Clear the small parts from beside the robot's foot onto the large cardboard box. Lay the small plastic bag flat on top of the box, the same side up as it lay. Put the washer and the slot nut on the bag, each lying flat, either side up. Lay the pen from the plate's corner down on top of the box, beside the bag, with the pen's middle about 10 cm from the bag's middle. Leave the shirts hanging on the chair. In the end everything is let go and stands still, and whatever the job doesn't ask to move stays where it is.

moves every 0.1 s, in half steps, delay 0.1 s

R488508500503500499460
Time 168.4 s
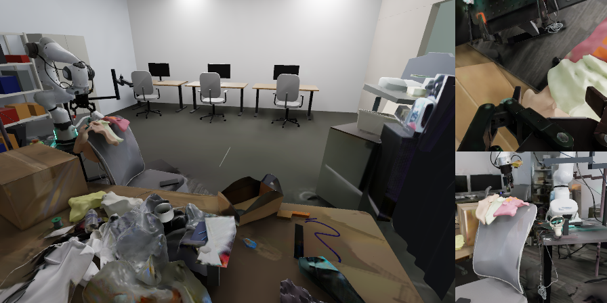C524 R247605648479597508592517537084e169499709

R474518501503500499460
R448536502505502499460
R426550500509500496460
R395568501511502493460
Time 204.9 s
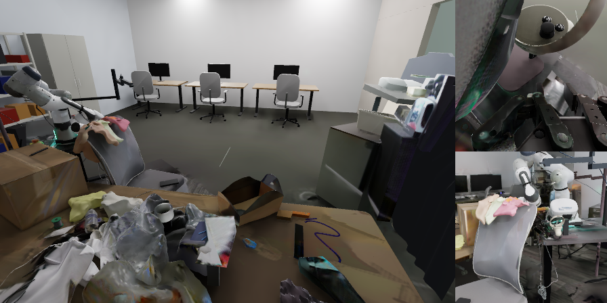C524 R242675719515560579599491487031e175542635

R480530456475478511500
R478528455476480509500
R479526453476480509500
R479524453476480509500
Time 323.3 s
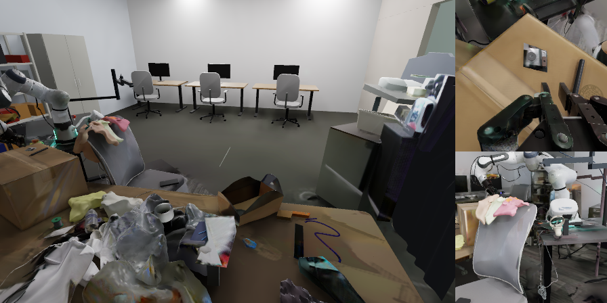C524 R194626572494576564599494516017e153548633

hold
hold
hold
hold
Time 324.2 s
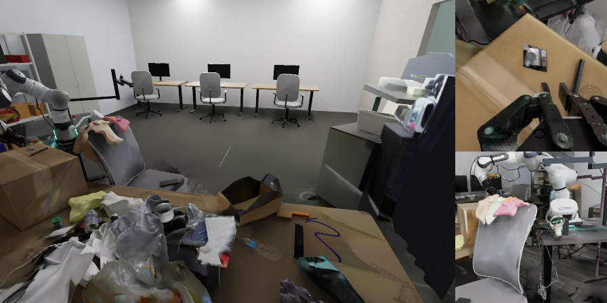C524 R194626572494576564598494516017e153548633

done
